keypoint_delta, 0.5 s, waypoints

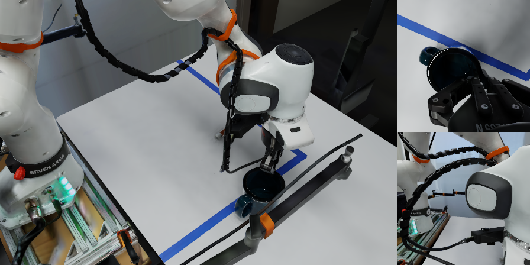R 183 707 531, 2 100 -3, 48 1 88, 12. Camera 804, 0 73 68, 100 0 0

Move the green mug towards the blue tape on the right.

R505508500500501514490500498
